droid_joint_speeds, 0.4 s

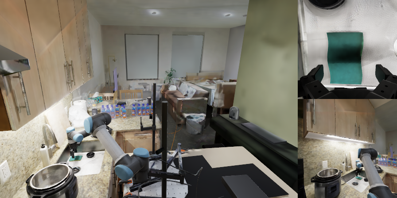R joints -226 -34 70 -128 -92 135, 632 -468 60, 0 -5 -100, 1 100 -5, 85. Camera 91 998 1042, -14 -95 -28, -99 15 0

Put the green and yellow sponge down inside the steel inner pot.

[-0.02, 0.10, -0.04, -0.03, 0.03, -0.02, 0.00]
